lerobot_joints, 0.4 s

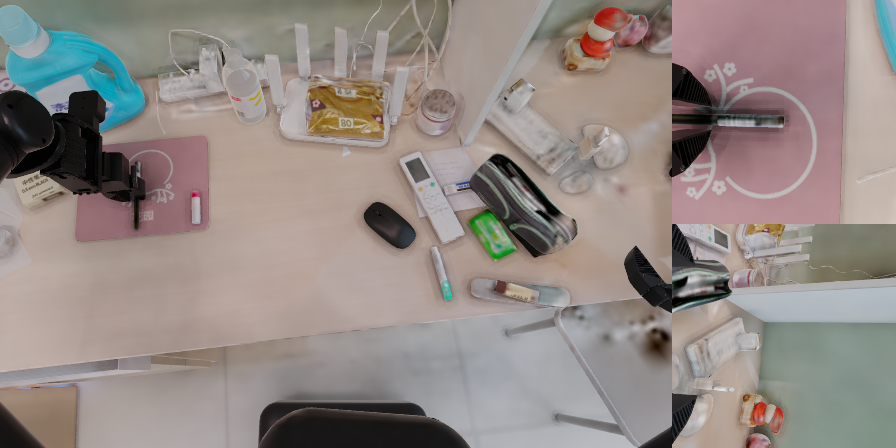R joints 8 -11 -57 -138 -3 55 76, 368 -451 214, 91 33 -26, 34 -94 -1, 94. L joints 67 134 40 -62 141 59 19, 503 425 25, 8 1 -100, 12 -99 0, 20. Camera 167 11 849, 32 1 -95, 1 -100 -1
{"right_j1.pos": 7.7, "right_j2.pos": -11.2, "right_j3.pos": -57.5, "right_j4.pos": -138.4, "right_j5.pos": -2.6, "right_j6.pos": 54.7, "right_j7.pos": 76.3, "right_grip.pos": 100, "left_j1.pos": 67.3, "left_j2.pos": 134.2, "left_j3.pos": 39.8, "left_j4.pos": -61.7, "left_j5.pos": 140.9, "left_j6.pos": 59.0, "left_j7.pos": 19.0, "left_grip.pos": 21}

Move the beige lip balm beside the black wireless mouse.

{"right_j1.pos": 7.7, "right_j2.pos": -11.2, "right_j3.pos": -57.5, "right_j4.pos": -138.4, "right_j5.pos": -2.6, "right_j6.pos": 54.7, "right_j7.pos": 76.3, "right_grip.pos": 100, "left_j1.pos": 65.1, "left_j2.pos": 134.0, "left_j3.pos": 39.8, "left_j4.pos": -62.1, "left_j5.pos": 141.9, "left_j6.pos": 60.8, "left_j7.pos": 20.5, "left_grip.pos": 21}
